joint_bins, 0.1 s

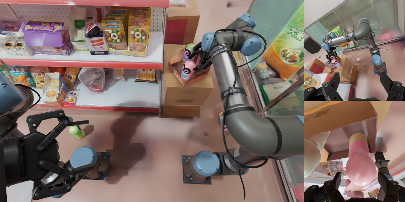R joints -86 -91 -86 -99 131 79, 472 -230 570, -13 62 -77, -97 -23 -2, 82. L joints -222 -57 -76 -108 145 -25, -72 97 889, 40 -77 -50, -88 -18 -44, 88. Camera -169 -32 1239, 51 1 -86, 4 -100 1

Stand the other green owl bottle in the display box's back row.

136 136 126 135 120 149 238 128 128 128 128 128 128 255
